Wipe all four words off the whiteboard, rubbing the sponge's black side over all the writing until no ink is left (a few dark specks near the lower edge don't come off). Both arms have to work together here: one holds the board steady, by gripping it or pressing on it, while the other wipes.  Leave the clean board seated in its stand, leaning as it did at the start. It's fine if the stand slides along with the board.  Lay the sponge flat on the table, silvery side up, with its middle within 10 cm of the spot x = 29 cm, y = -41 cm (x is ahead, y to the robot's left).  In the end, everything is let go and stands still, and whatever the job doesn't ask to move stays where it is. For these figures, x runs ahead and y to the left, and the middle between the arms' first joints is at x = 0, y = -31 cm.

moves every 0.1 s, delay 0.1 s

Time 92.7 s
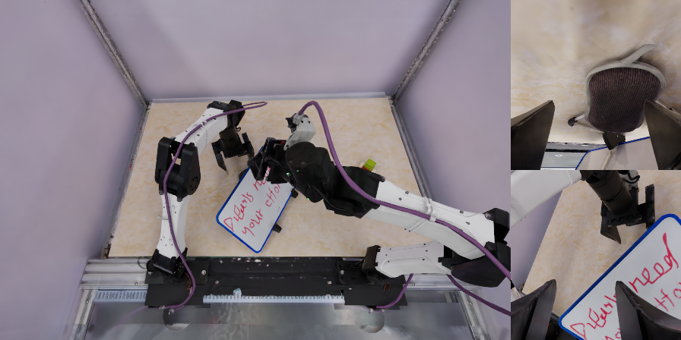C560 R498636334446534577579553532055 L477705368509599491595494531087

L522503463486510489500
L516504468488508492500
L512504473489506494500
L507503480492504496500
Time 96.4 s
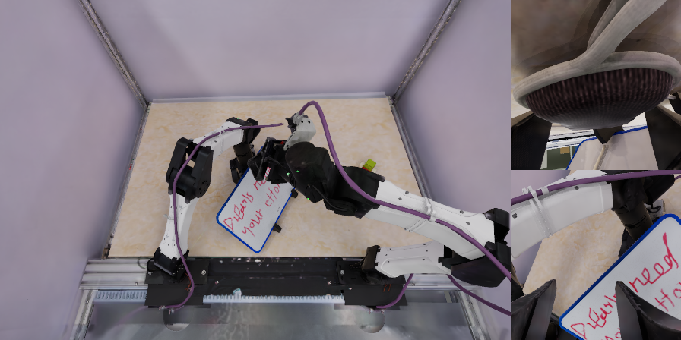C560 R498636334446534577579553532055 L491715354520595474596486522087

L496499505503497503460
L495499506503497502460
L495498506503497502460
L494495507503498502460
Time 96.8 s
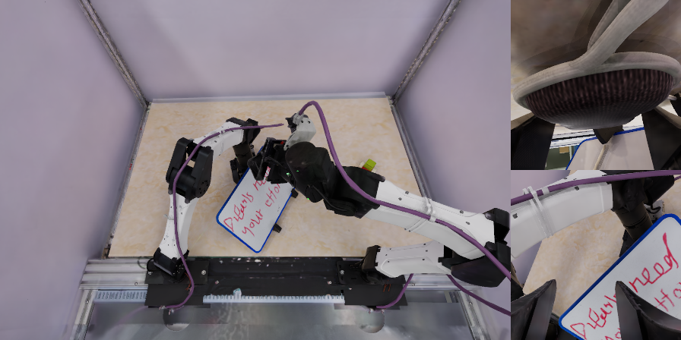C560 R498636334446534577579553532055 L491715354519595474596487523081

L494492507503498502490
L489487510503498502490
L484482513503499501490
L474479520503499501490
L466476527504499500490
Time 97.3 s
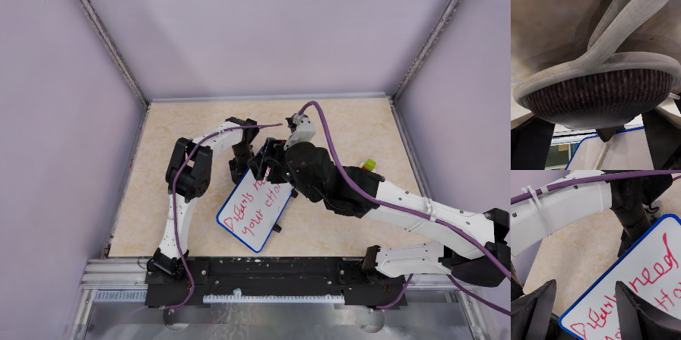C560 R498636334446534577579553532055 L489714354518595473596488524081

L462479529504500500490
L461483526504501500490
L469489519503502501490
L477493514502503501490
